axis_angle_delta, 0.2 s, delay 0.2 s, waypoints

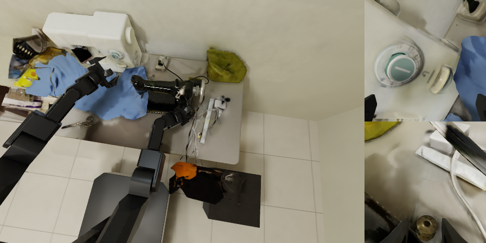R 640 -386 11, 58 -66 -47, -79 -60 -13, 33. L 752 50 169, 87 -28 -40, -49 -48 -72, 100. Camera 328 -378 891, 27 4 -96, 15 -99 0

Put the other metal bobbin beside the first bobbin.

right position: 0.3 -0.5 0.1; rotation: -0.17 0.31 -0.94 2.0; gripper: 1.0
left position: 0.0 0.0 0.0; rotation: 0.32 0.84 0.43 0.2; gripper: 10.0
